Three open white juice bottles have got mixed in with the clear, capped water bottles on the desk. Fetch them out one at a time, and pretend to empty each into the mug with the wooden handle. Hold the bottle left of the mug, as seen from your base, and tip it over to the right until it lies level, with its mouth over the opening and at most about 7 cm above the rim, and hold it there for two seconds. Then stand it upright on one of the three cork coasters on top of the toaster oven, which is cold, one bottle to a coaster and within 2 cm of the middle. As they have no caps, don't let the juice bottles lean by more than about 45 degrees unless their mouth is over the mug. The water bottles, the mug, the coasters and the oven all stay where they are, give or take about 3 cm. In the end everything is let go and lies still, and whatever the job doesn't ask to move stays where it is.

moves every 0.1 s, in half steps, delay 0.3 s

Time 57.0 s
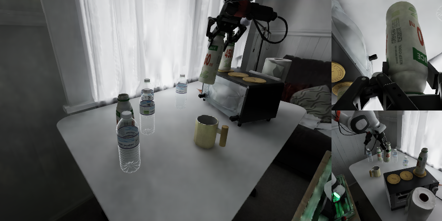C526 R547511421485591539401485496055e616417301

R554478563505488488490
R562474572505488488490
R551484561503490488490
R556488563503490488490
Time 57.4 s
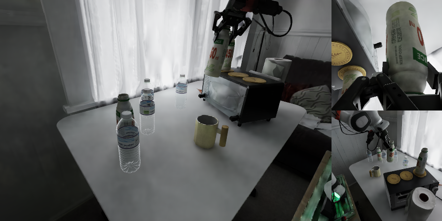C526 R554506429486590542401488493055e617417301

R560492568503490488490
R570490574503490488490
R556496563501490488490
R558500565501490488490
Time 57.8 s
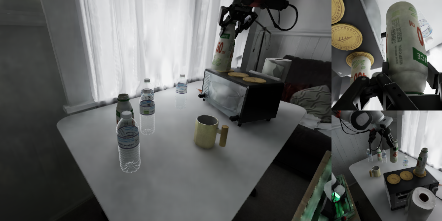C526 R562501436487588545401490491055e617417302

R562506568503490488490
R574508574503490488490
R560510564503490490490
R562516568503490490490
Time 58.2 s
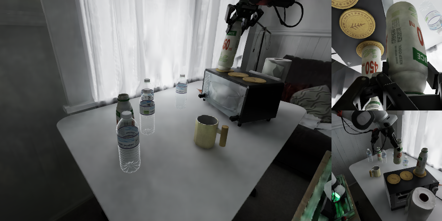C526 R571498443489588547401493490055e617416304

R560522568504490492490
R562526570504490492490
R551526559502492494490
R539534552502492494490
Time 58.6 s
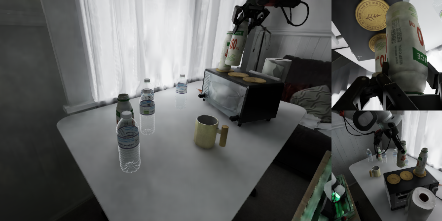C526 R581498449492587548401497488055e617416308

R527538546500492496490
R524542541500492496490
R522538537500494496490
R516536533500494498490
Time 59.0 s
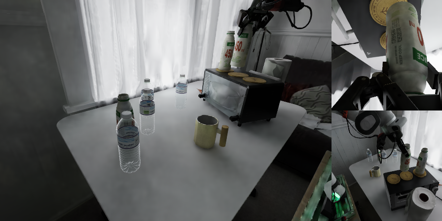C526 R587501454493587549401499487055e616416311

R510534529502494498490
R508532527502494498490
R507532522500494498490
R507534518500494498490
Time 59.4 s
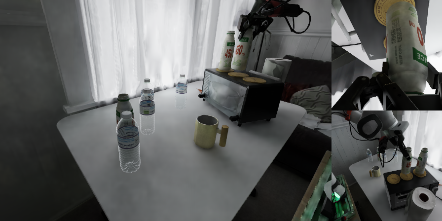C526 R589505456493587549401500487055e615416314

R505536516500494498490
R505530516500494498490
R507526514500494498490
R507520514500494500490
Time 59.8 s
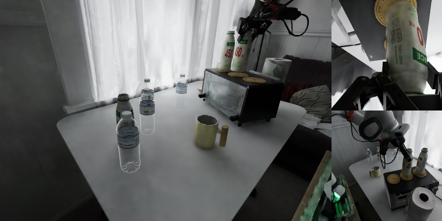C526 R589507457494587549401500487055e615417316

R507518514502494500490
R507518514502494500490
R507518512502494498490
R505516510500494498490
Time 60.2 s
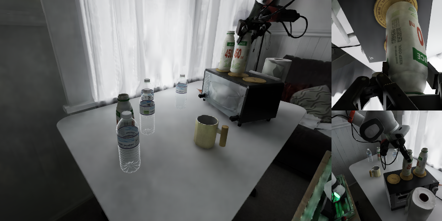C526 R589508457494587549401500487055e614417317

R504512508500494498490
R502504506
R502498504
hold
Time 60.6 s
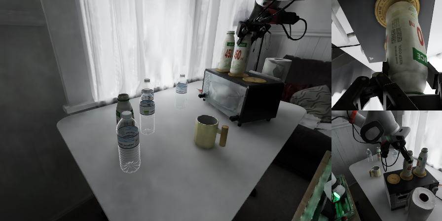C526 R590511458493587549401500486055e614417318

hold
hold
hold
R500498502500500500533
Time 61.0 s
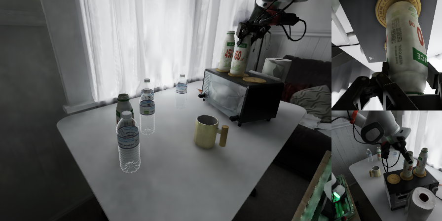C526 R590511459492586550401500484055e613417319

R500496502500500500533
R500498500500500500533
R500498500498500500523
R500502498498500500514
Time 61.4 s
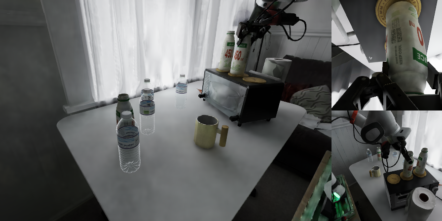C526 R590510459492586550401500484064e613417319

R500502498498500500505
R500502496
R498502496
hold
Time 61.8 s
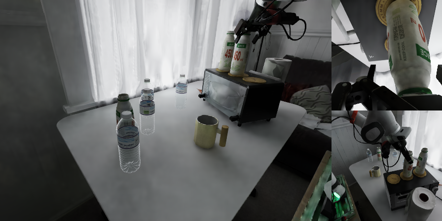C526 R590510459492586550401500484087e613417319

hold
hold
hold
hold
R501466488
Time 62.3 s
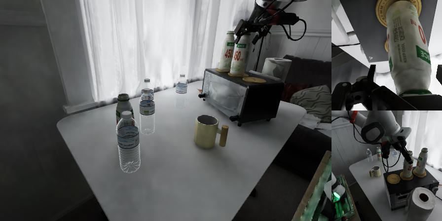C526 R590510459492587549401500484087e613417319

R501434476
R488398457502498498500
R474374436502496496500
R452398429502494494500
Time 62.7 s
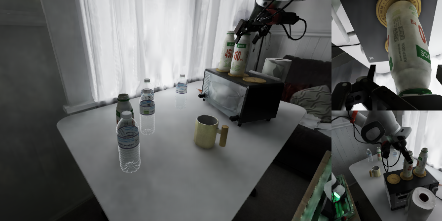C526 R590509459492587549401500484087e614417317

R438432430500496494500
R429466438500496494500
R451492455500498494500
R448512461500498494500
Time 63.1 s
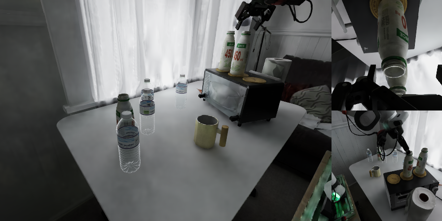C526 R583492452490587548402501479087e617416309

R442524463500496494500
R428528460500496494500
R442524467500498494500
R440526468500498494500
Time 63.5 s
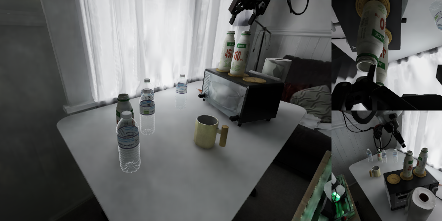C526 R573492446490588547403502475087e617416305

R437532472500496494500
R428538470500494494500
R443534477
R439536476502496496500
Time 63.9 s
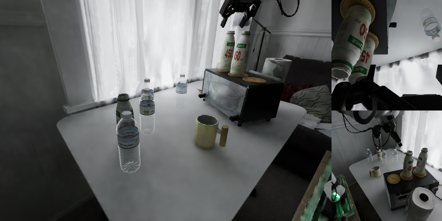C526 R563495442490589545404504471087e616416305

R437536476504496496500
R425540474504496496500
R439534480506496498500
R435536478506496498500
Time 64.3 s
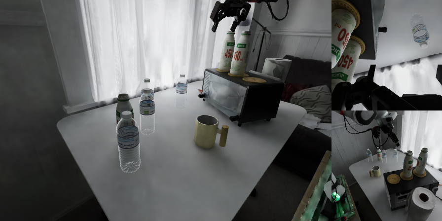C526 R553500437490590543406505467087e614416307

R435538476506496498500
R426542472506494500500
R439534478506496500500
R437536474506494500500
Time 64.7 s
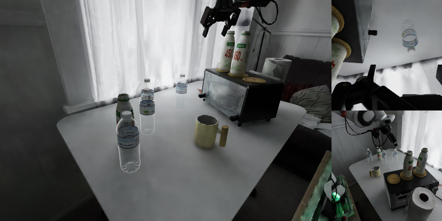C526 R544504433490590542407506463087e611416309

R435538472506494500500
R424542466506492500500
R439534472506494502500
R438536470506494502500
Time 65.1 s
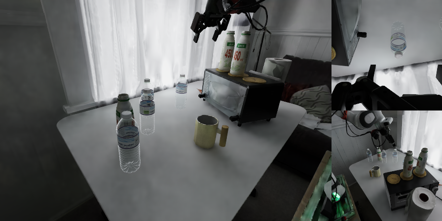C526 R534509429489590541409507459087e608416312

R436538468506494502500
R426542462506492502500
R440534466506494502500
R438536464506494504500
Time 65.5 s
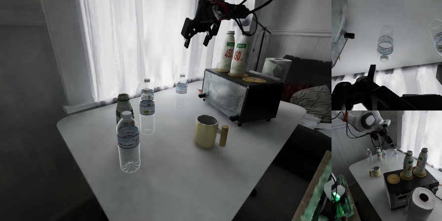C526 R525514424487591540411507455087e605416314

R436536462506492504500
R427538454506492504500
R440532460504494504500
R438532456504492506500
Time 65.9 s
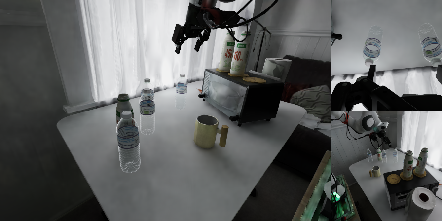C526 R516519419485590540413508451087e602417316

R436532456506492506500
R429536450506490506500
R440530456504492506500
R439532452504492506500
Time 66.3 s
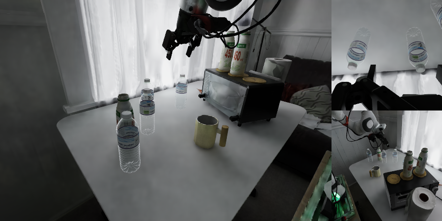C526 R507523412483590539415507447087e600418318

R437530450504490506500
R429532442504488508500
R441526452504492508500
R439526448504492508500
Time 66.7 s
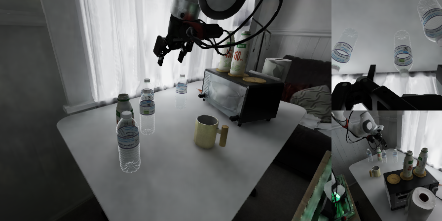C526 R499528405481590539418507443087e597418320

R435526444504490508500
R428528434503488510500
R441522445501490510500
R441524441501490510500
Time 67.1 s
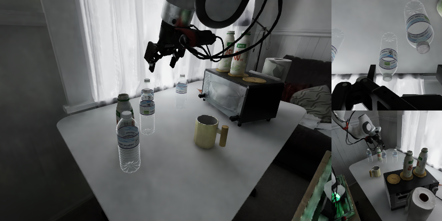C526 R491532398478590538421506439087e594419322

R440524436501488510500
R436524430501488510500
R443522439501490510500
R449518443499490510500
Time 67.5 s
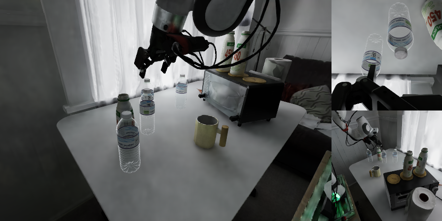C526 R484535390474589538424505435087e591420323

R455516449499490510500
R461514452499492510500
R464512456500492508500
R468510458500494508500
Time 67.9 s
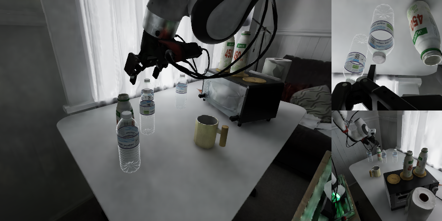C526 R478538382470588536428504431087e588421324

R472508464500494508500
R474508466500494508500
R476508469500496508500
R476508469500496508500
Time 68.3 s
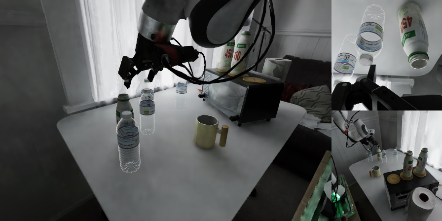C526 R474539378468588536430503429087e587422325

R476508467500496508500
R480506471498496508500
R483506477498496508500
R487504481498498506500
